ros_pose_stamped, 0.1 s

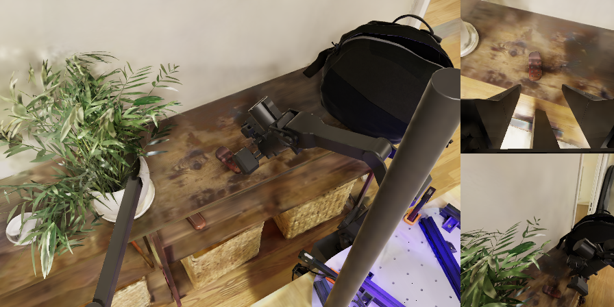R 329 103 123, 51 12 -85, 23 -97 0, 69. Camera -234 492 1060, 51 -28 -81, -49 -87 -1
pose: {position: {x: 0.3292, y: 0.1028, z: 0.1231}, orientation: {x: -0.955, y: -0.111, z: -0.272, w: 0.034}}
gripper: {position: 0.0688}

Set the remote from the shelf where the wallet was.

finished: true
